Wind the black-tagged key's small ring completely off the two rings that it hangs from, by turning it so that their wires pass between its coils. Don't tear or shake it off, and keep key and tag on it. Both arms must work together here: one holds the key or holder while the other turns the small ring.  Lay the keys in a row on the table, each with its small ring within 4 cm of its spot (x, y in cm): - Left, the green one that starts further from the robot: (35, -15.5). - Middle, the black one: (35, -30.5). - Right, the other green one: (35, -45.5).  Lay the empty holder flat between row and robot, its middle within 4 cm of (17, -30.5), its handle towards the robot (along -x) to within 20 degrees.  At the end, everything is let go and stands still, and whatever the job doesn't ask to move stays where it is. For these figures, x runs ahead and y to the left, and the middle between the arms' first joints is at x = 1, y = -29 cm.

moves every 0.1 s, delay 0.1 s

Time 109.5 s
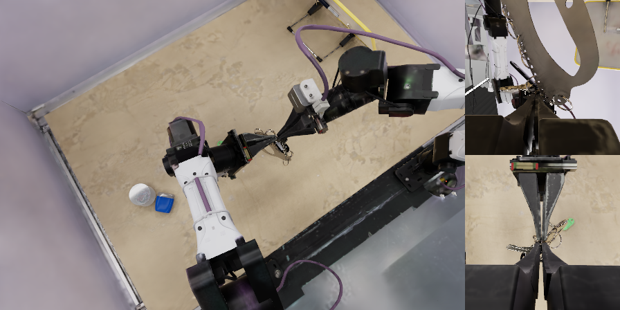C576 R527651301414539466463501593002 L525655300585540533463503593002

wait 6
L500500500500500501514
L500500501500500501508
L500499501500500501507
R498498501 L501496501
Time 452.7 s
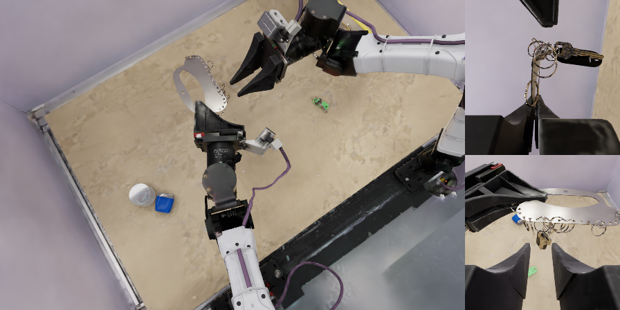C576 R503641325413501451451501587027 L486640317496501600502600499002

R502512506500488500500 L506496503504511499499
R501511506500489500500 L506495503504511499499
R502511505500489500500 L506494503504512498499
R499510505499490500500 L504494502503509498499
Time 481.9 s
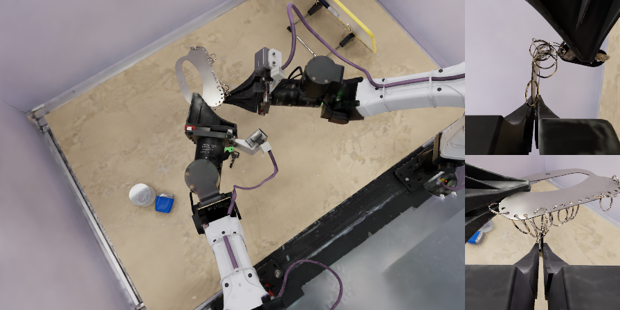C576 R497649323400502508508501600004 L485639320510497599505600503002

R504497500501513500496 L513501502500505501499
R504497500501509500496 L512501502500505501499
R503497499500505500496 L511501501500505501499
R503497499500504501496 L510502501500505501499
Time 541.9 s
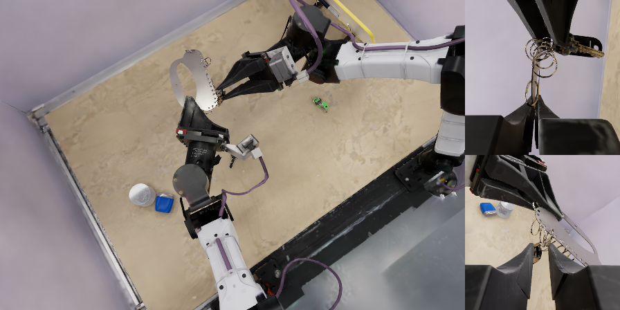C576 R496641321423496436451439563018 L482639319514497599505600502002

L496501502
L495501502
L495502502
L495502501
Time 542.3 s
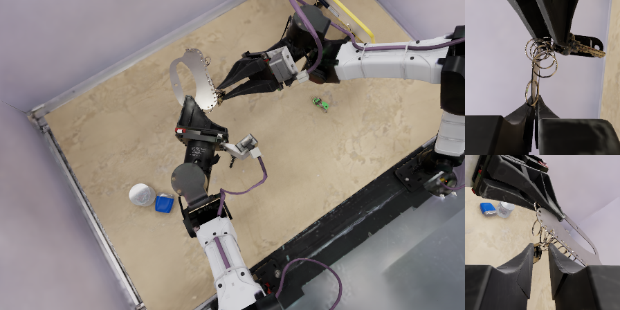C576 R496641321423496436451439563018 L482639319515497599505600502002

L495502501
L496502501
L496502501
L496502500
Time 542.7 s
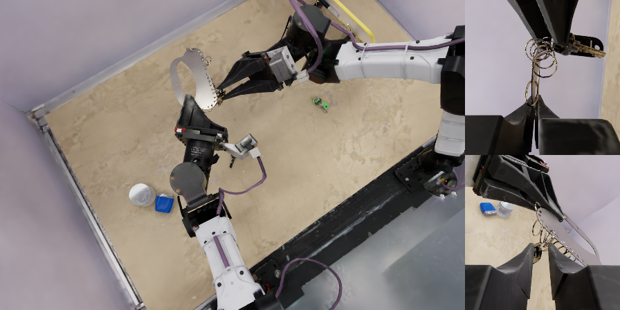C576 R496641321423496436451439563018 L482639319516497599505600502002

L496502500
L497502500
L497502500
L497502500
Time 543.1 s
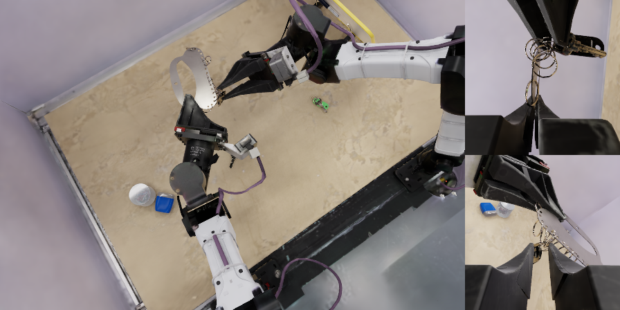C576 R496641321423496436451439563018 L481639319516497599504600503002

L497502500
L497502499
L497501499
L497501499
L497501499
L497501499
L497501499
L498501500
L498501499
L498501500
L499501499
L500501499
L501502499
L503502498
L503502498
L502502498
L502502498
L502502498
L502502498
L502502498
L502502498
L502502498
L502502498
L502502499
L502502499
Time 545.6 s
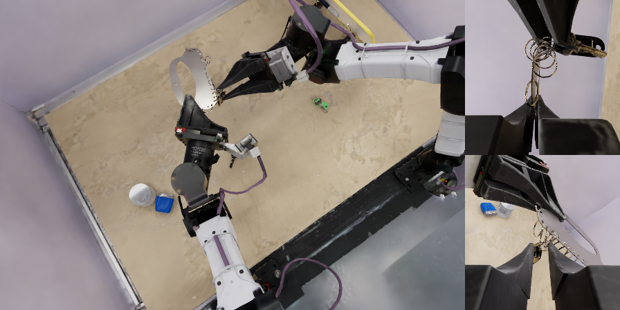C576 R496641321423496436451439563018 L481640319515496599505600503002

L502502500
L502502500
R500500501500500500514 L502502500
R500500500500500500506 L502502500
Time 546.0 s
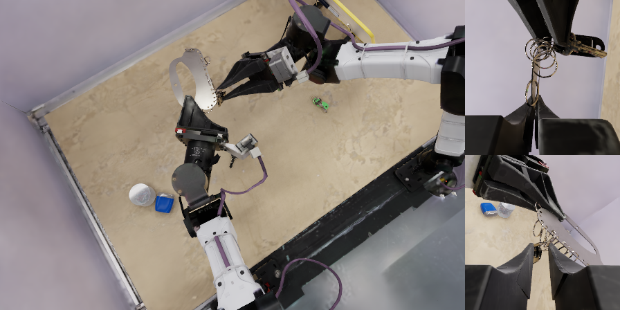C576 R496641320423496436451439563018 L481640319514496599505600503002

L502502500
R499496500 L505506502498503500499
R499494499501499503500 L506511503497504499499
R499492499502499504500 L506513503496504499499
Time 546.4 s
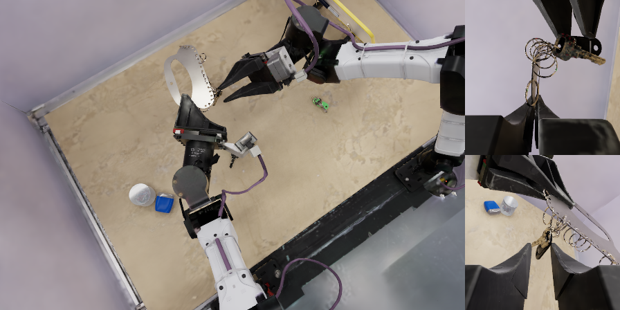C576 R496643321423498437449443564024 L480636318511493599503600507002

R499491499502499504500 L506513503496504499499
R499490499502500504500 L505512503496503499499
R499490499502500504500 L504512503496503499499
R499491500502500503500 L503510502497502499499
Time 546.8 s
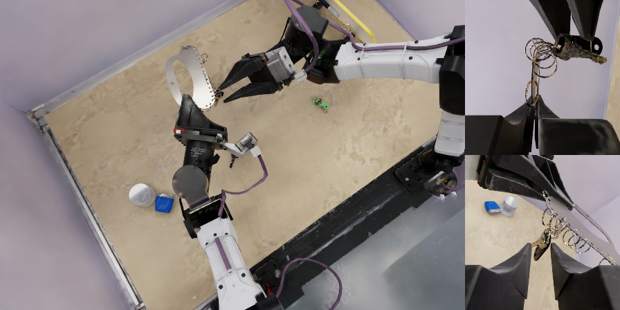C576 R496643321423498436449442564024 L481637319512494599503600506002

R499493499502500503500 L503508501497502499499
R499494499 L501506501
R499494500 L501504500
R499495500 L500502500
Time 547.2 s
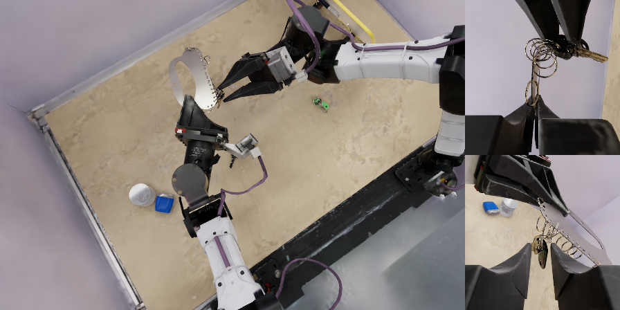C576 R496642321423497436450441564024 L481639319514496599504600504002

R500495501
R499495500
R500496500
R500497500
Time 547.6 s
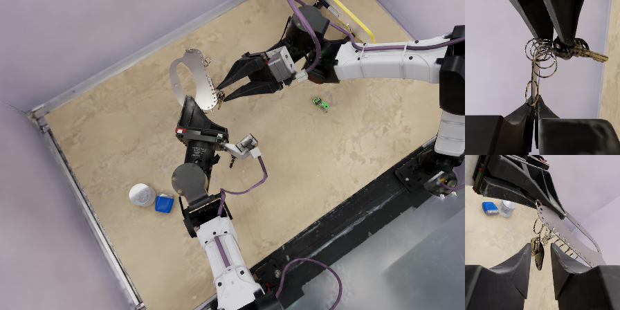C576 R496642321423497436450441563024 L482640319514497599505600502002

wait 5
R502499501
R504499502
R505499503
R506499504
R508499505
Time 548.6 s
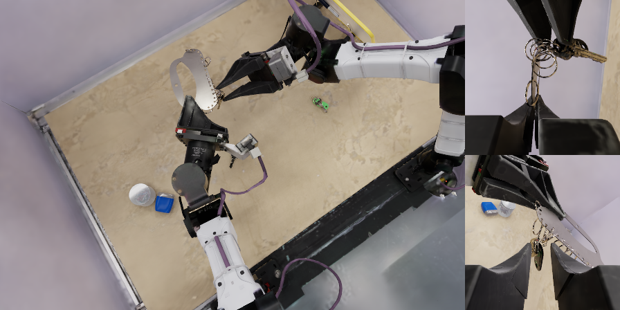C576 R496642321423497436451440563024 L482640319514497599505600502002

R509499507
R510499507
R510500506
R511500504
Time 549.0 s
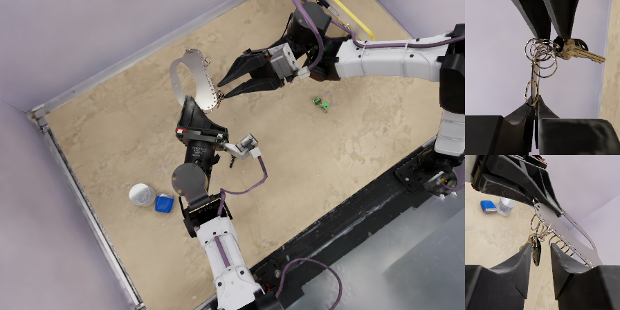C576 R497641323423497436451439562024 L482640319514497599505600502002

R512501504
R511500502
R509499501
R507499500
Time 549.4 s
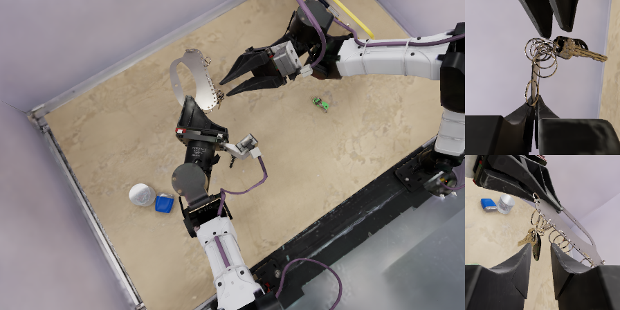C576 R498642324423497436451439562024 L482640319514497599505600502002

R507499500
R507500500
R506499500
R504499500
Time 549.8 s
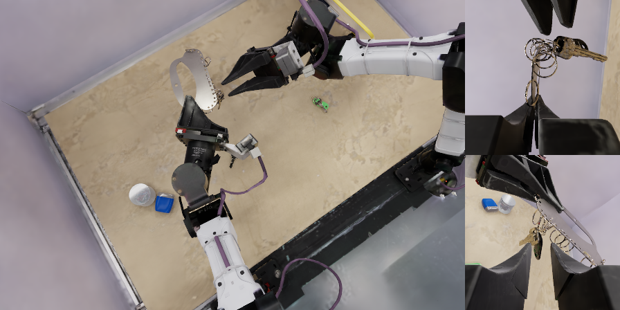C576 R500642324423497436451439562024 L482640319514497599505600502002

R501500500
hold
R500503500
R500502500
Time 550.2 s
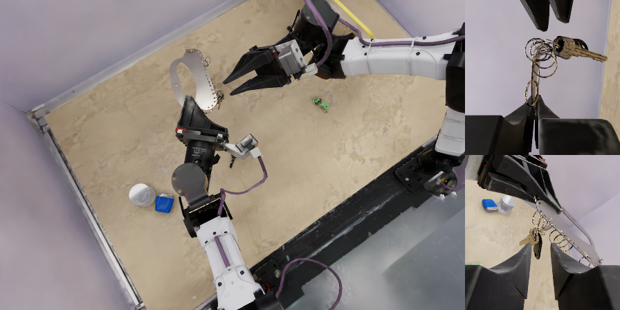C576 R500641324423496436451439562024 L482640319514497599505600502002

R500502500
R499502501
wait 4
R499502501493499495500
R499502501486499491500
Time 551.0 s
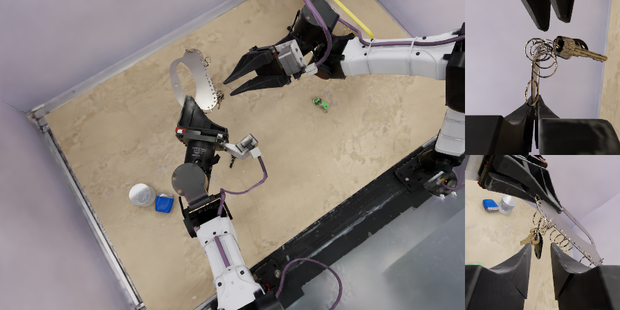C576 R500641324423496436451440563024 L482640319514497599505600502002

R498502501481498488500
R497502501478498487500
R495504502477497486500
R494505502476497485500
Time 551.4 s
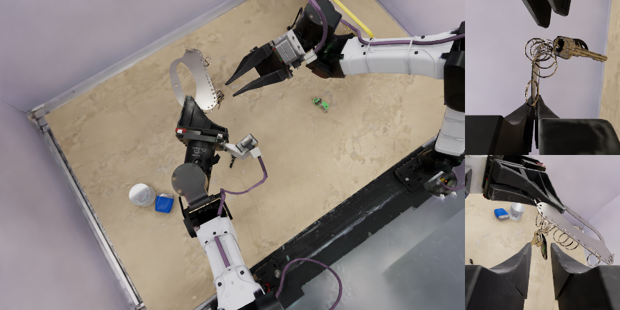C576 R501640324424494436445453569024 L482640319514497599505600502002

R494503502476497485500
R495502502476497485500
R495501502476497485500
R495502502476497485500
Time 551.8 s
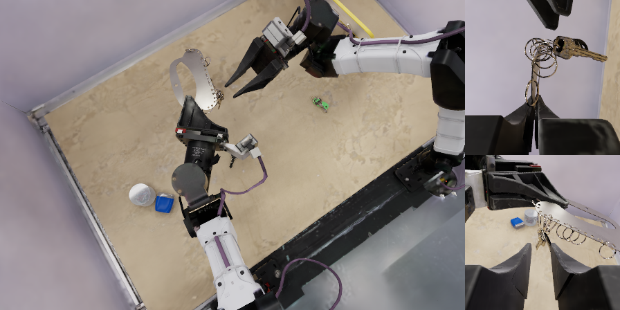C576 R501641324424491436438482576024 L482640319514497599505600502002

R495502502476498485500
R495503502476498486500
R494502503476498486500
R493502504476498486500
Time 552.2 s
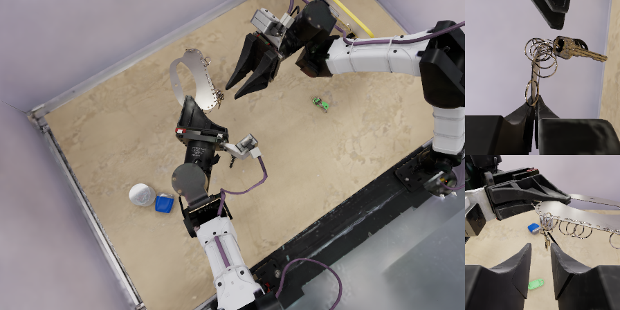C576 R501642323424488436435505576024 L482640319514497599505600502002

R493502505476499486500
R493501505476499486500
R492500504478500487500
R491499505479501489500
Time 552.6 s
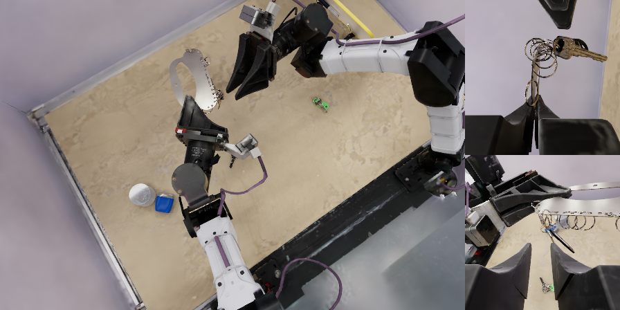C576 R501642323425486436435534568024 L482640319514497599505600503002

R489499504483502492500
R488499504487503494500
R486500503492503497500
R485499501495503499500
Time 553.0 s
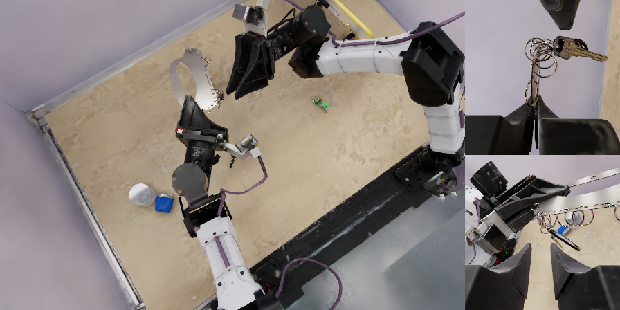C576 R501642323424484437438549562024 L482640319514497599505600503002

R484500500497503500500
R484502500497503500500
R485505499497503499500
R486506499497503499500
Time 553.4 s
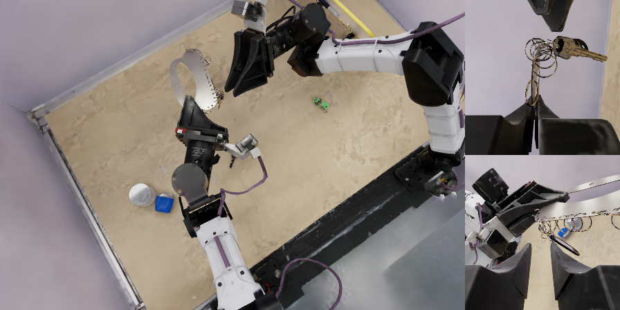C576 R500640324423483438439550561024 L482640319514497599505600503002

R487507498497503499500
R487506498498502499500
R487506498498502499500
R488506498
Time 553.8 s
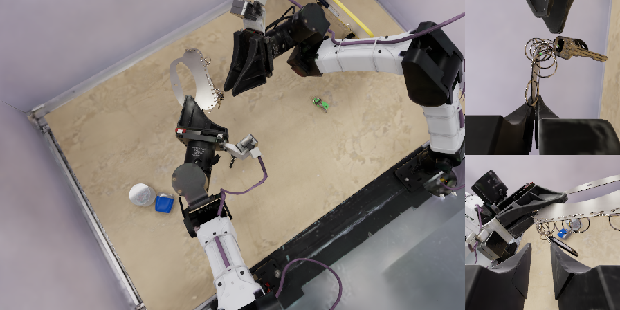C576 R499640324423483439440551561024 L482640319514497599505600503002

R489506498
R493505499
R496501501
R499498502
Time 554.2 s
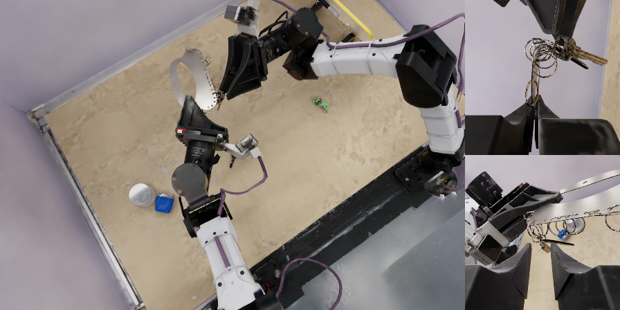C576 R497642323422483440442554560024 L482640319514497599505600503002

R500497502
R501498501
hold
hold
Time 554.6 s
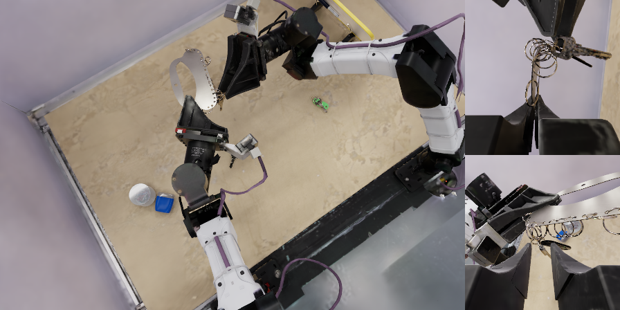C576 R496642323422482440441553561024 L482640319514497599505600503002

hold
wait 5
R501499498500500501506
R501499497500500501506
R501499496
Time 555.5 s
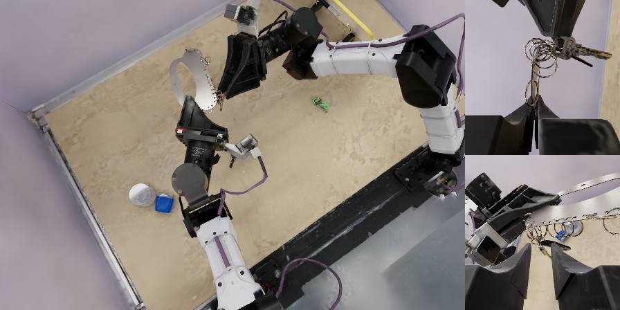C576 R496642323422482440441553561027 L482640319514497599505600503002

R500499495
R499499495
R498499494
R497498493
R496498492
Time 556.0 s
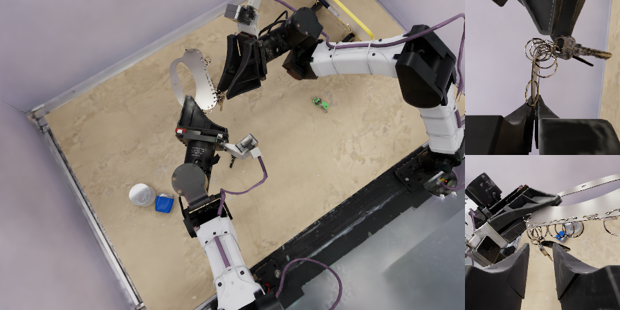C576 R496642323422482440441552562029 L482640319514497599505600503002

R495498492
R494497492
R495498494
R496498495
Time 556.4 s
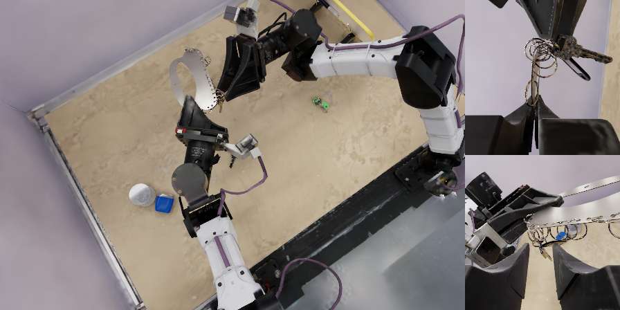C576 R496642322422482440441552562029 L482640319514497599505600503002

R496497496
R497497496
R497497496
R497498497
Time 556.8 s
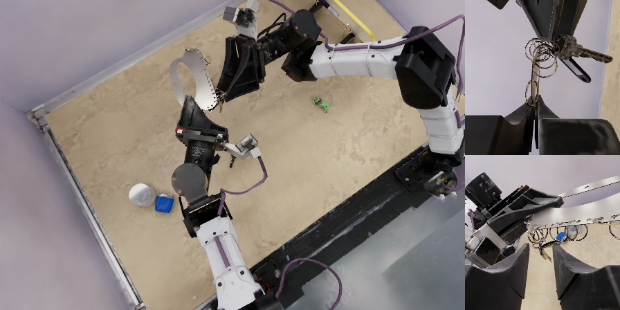C576 R495642322422482440441552562029 L482640319514497599505600503002

R498497497
R499498499
hold
hold
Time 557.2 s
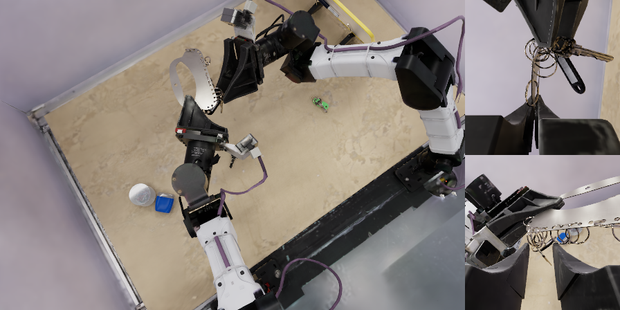C576 R494641321422482441441553561029 L482640319514497599505600503002

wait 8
L500501501500502500499
R501498500 L500501502500504500499
L500501504500506500499
R501498499 L501501505500508500499
